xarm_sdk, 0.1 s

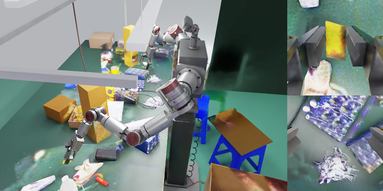R 315 -462 197, 30 2 -95, 62 -76 18, 83. L 629 535 81, 48 15 -86, 44 -89 9, 26. Camera 62 1369 1151, 11 -82 -56, -99 -14 0
right.set_servo_cartesian([314.8, -462.4, 197.4, 169.3, -14.0, 41.7])
right.set_gripper_position(850)
left.set_servo_cartesian([629.1, 535.0, 81.3, 174.2, -30.0, 29.2])
left.set_gripper_position(263)

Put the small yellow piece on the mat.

right.set_servo_cartesian([314.7, -462.2, 197.4, 169.3, -14.0, 41.7])
left.set_servo_cartesian([620.2, 498.5, 114.9, 168.9, -29.3, 25.8])
left.set_gripper_position(33)
